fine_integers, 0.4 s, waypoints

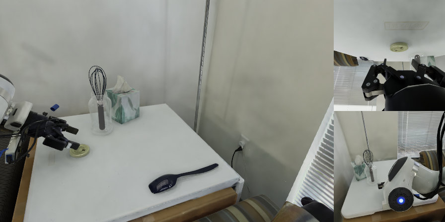R 664 205 54, 68 -47 -56, 57 82 0, 88. Camera 310 -354 477, 77 46 -44, 54 -84 6
66422,20452,5364,6535,20861,-3410,8800

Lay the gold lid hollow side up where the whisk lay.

66632,20421,2397,6511,20839,-3434,8800
